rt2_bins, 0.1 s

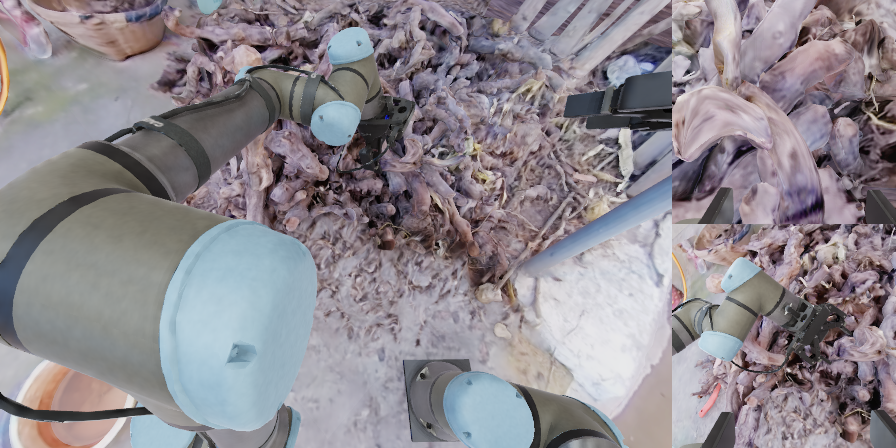R 330 -288 580, 53 58 -61, 32 -81 -49, 88. L 557 -145 235, -3 -37 -93, -88 45 -16, 85. Camera 75 -6 803, 45 -1 -89, -1 -100 1

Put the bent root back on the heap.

0 128 128 128 128 128 128 0 128 133 134 129 127 129 7
